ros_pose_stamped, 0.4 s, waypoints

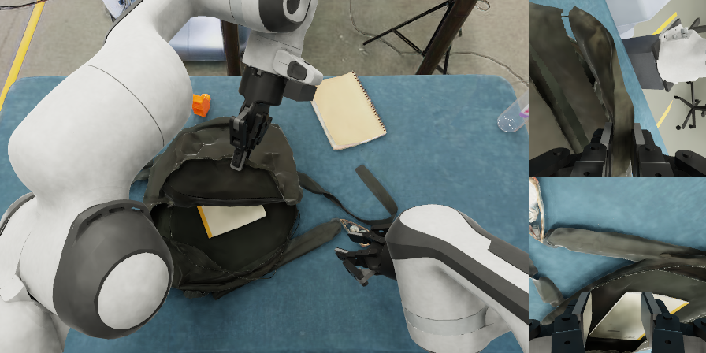R 369 -174 141, 35 50 -79, -73 67 11, 36. L 498 33 262, -71 30 -64, -53 37 76, 12. Camera 210 -9 852, 39 0 -92, 0 -100 0
right_pose: {position: {x: 0.3690, y: -0.1740, z: 0.1413}, orientation: {x: -0.366, y: 0.873, z: 0.175, w: 0.272}}
right_gripper: {position: 0.0361}
left_pose: {position: {x: 0.4984, y: 0.0331, z: 0.2617}, orientation: {x: 0.448, y: -0.787, z: -0.337, w: 0.258}}
left_gripper: {position: 0.0118}

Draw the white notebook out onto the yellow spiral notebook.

right_pose: {position: {x: 0.3688, y: -0.1740, z: 0.1411}, orientation: {x: -0.366, y: 0.872, z: 0.175, w: 0.272}}
right_gripper: {position: 0.0363}
left_pose: {position: {x: 0.5080, y: 0.0344, z: 0.2652}, orientation: {x: 0.461, y: -0.782, z: -0.336, w: 0.250}}
left_gripper: {position: 0.0000}
